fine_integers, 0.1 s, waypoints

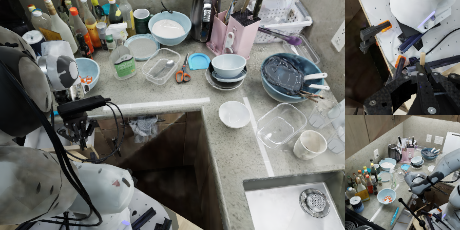R 128 173 123, -45 -38 -81, -87 39 29, 6. Camera -38 -272 880, 47 27 -84, 49 -87 0
12831,17286,12259,14520,-20513,771,553

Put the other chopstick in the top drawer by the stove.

13873,19534,7864,14543,-20399,966,0
